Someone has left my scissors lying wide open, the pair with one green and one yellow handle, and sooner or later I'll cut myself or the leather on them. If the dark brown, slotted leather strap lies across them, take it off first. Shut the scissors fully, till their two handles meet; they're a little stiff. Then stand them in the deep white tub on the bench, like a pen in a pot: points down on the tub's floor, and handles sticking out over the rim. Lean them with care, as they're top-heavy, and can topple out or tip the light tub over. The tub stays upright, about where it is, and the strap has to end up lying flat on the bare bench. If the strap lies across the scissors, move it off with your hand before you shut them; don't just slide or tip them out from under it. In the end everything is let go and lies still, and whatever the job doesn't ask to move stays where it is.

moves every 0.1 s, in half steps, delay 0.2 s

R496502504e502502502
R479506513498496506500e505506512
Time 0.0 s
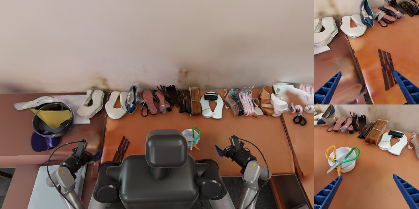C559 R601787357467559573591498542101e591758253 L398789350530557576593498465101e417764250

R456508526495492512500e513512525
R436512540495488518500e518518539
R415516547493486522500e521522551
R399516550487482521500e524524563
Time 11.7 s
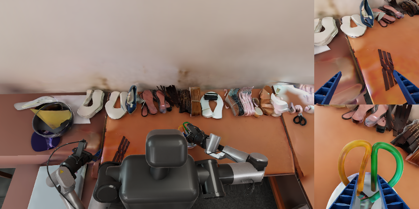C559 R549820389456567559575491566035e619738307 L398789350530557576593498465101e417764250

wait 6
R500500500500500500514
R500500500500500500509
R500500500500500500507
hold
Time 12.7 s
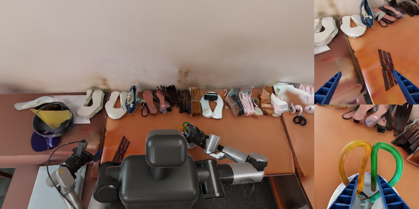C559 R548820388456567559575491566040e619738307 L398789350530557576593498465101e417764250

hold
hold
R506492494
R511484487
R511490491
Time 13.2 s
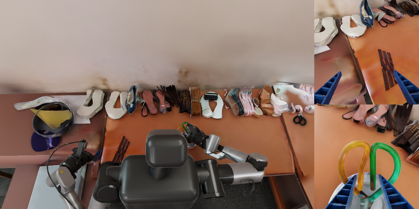C559 R548820388456567559575491566044e619738307 L398789350530557576593498465101e417764250

R511490489
R513482485
R517480483
R513486487e507488478
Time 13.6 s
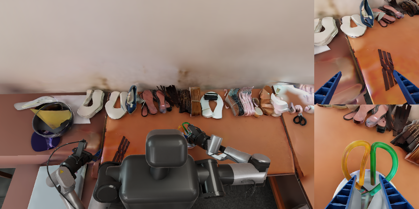C559 R550816385456567559575491566044e621734304 L398789350530557576593498465101e417764250

R513486487500500500540e505490478
R513484485500500502540
R517482483500500500540
R517482483500500498524
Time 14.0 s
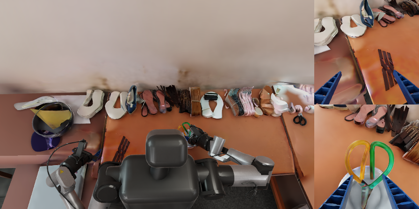C559 R553813383455567559574492566077e623730301 L398789350530557576593498465101e417764250

R515480481500500498512
R515480481
R513488485
R508496492
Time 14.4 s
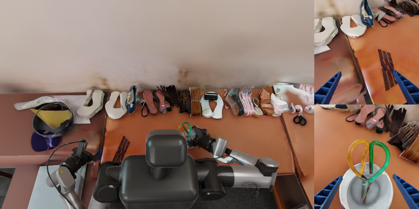C559 R555809379455567559574491566101e624725298 L398789350530557576593498465101e417764250

hold
hold
hold
hold
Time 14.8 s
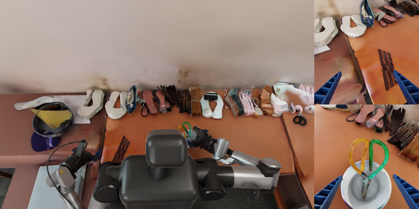C559 R556808378456567559574491566101e624723297 L398789350530557576593498465101e417764250

hold
hold
hold
hold
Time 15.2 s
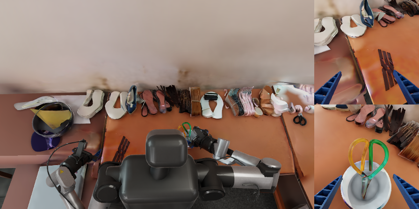C559 R556808378456567559574491566101e624723297 L398789350530557576593498465101e417764250

hold
hold
hold
hold
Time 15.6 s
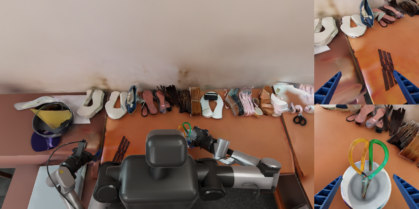C559 R556808378456567559574491566101e624723297 L398789350530557576593498465101e417764250

hold
hold
hold
hold
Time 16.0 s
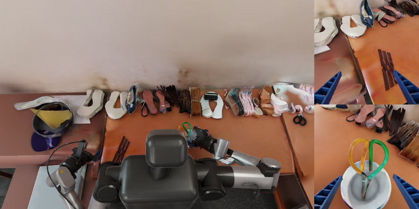C559 R556808378456567559574491566101e624723297 L398789350530557576593498465101e417764250

done
